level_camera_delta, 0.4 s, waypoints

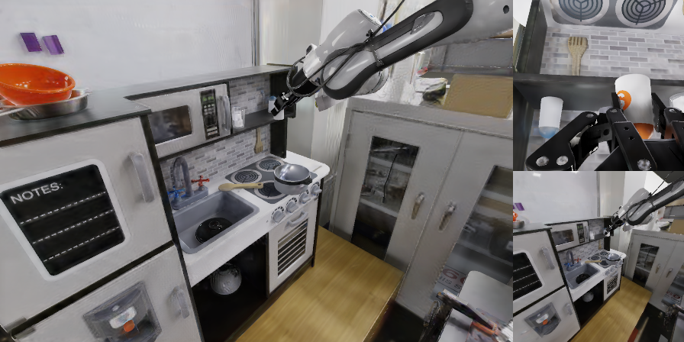R 64 217 793, -54 70 46, -65 0 -76, 32. Camera 732, -2 48 88, 100 4 0

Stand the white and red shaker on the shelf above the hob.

R460501547499499500468
